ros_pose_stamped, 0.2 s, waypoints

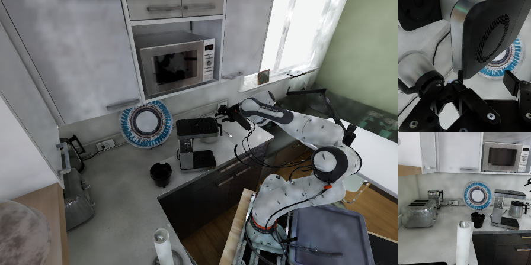R 393 -343 578, 80 -2 -61, 55 42 72, 64. Camera 72 612 1208, 35 -72 -60, -90 -44 0
pose: {position: {x: 0.3932, y: -0.3426, z: 0.5780}, orientation: {x: 0.484, y: 0.754, z: 0.232, w: 0.379}}
gripper: {position: 0.0643}

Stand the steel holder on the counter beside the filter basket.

pose: {position: {x: 0.3837, y: -0.3222, z: 0.5663}, orientation: {x: 0.490, y: 0.751, z: 0.258, w: 0.359}}
gripper: {position: 0.0639}
